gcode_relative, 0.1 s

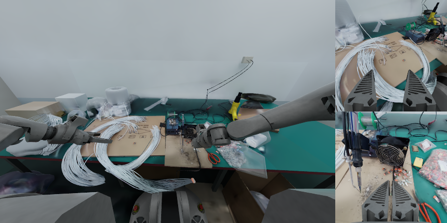R 362 -184 45, 57 4 -82, 7 -100 0, 9. L 333 419 144, 61 -36 -71, -50 -87 0, 119. Base. Camera -129 24 586, 88 -2 -47, -2 -100 1

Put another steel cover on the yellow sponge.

T1 G91 G1 X-3.4 Y0.1 Z-5.3 A0.0 B0.3 C-0.6 S8.6
